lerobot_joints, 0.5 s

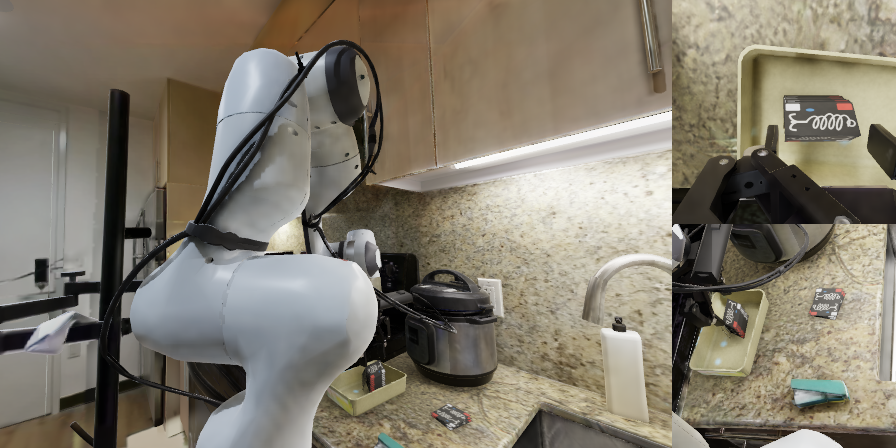R joints 41 9 -7 -138 -6 145 -54, 408 259 83, 1 -9 -100, -100 -7 -1, 65. Camera -100 -287 404, 59 80 6, 81 -59 -4
{"j1.pos": 41.0, "j2.pos": 8.7, "j3.pos": -7.2, "j4.pos": -138.2, "j5.pos": -6.1, "j6.pos": 144.6, "j7.pos": -54.2, "grip.pos": 83}

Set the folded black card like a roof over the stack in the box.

{"j1.pos": 40.6, "j2.pos": 1.3, "j3.pos": -6.8, "j4.pos": -136.8, "j5.pos": -5.9, "j6.pos": 135.8, "j7.pos": -54.9, "grip.pos": 100}
